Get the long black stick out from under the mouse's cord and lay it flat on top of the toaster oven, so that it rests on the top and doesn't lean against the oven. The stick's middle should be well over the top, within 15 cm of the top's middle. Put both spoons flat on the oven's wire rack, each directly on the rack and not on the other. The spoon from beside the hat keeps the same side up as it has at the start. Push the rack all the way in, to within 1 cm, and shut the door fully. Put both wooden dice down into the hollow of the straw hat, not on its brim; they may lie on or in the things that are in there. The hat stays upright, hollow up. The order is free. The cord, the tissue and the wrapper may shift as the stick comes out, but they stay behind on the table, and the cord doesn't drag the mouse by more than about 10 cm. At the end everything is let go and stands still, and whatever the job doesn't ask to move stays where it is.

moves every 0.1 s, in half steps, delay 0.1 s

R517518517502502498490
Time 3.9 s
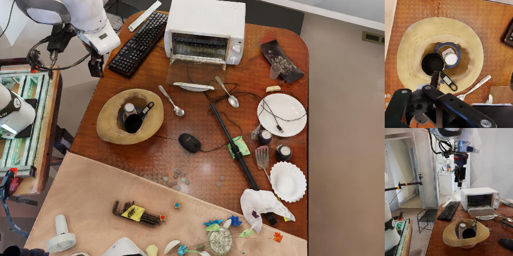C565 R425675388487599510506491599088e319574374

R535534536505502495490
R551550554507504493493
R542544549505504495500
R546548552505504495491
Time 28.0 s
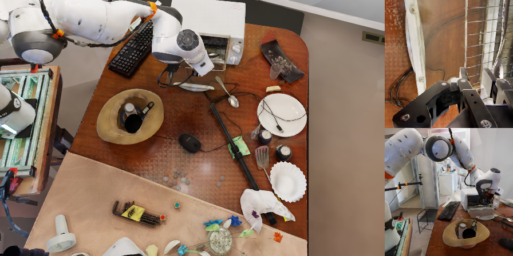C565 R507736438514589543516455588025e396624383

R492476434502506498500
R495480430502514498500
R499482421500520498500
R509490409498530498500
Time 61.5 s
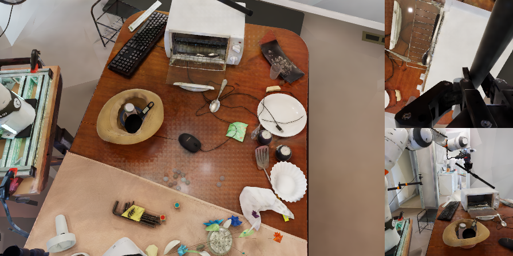C565 R483667487516599503485499599020e375608413

R511558537496510499490
R507574527496508499490
R504584522498506498490
R505572513498506498490
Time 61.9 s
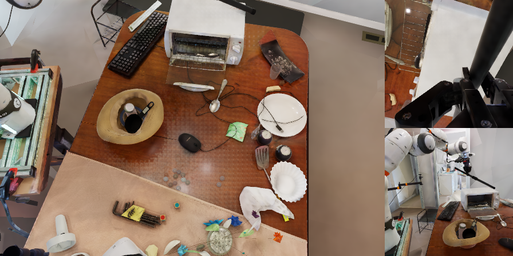C565 R484676493516599503486500599020e378615418

R503580504498506498490
R502588498498506498490
R499582492498506498490
R496590491
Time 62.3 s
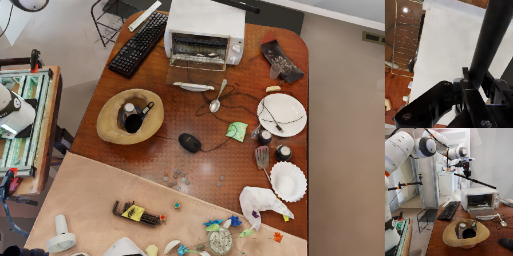C565 R485687496517599503487499599020e379618419

R494596489
R493586487
R493582487
R493574487
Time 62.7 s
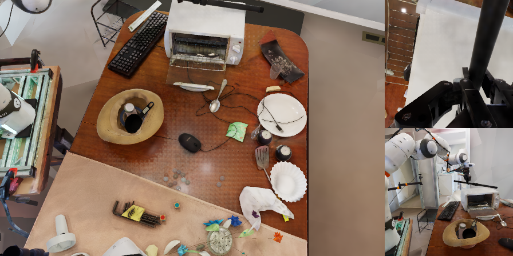C565 R485699496517599503487499599020e380621420

R495564487
R495556487
R495546487
R497538486
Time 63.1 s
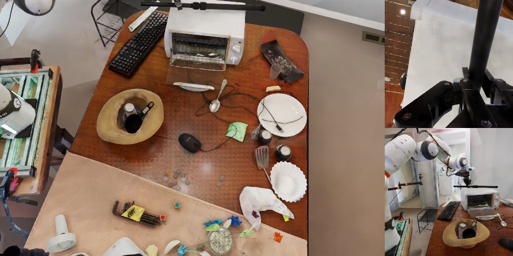C565 R485708496516599503487500599020e380623420

R497532486
R497530486
R497530486
R497530486
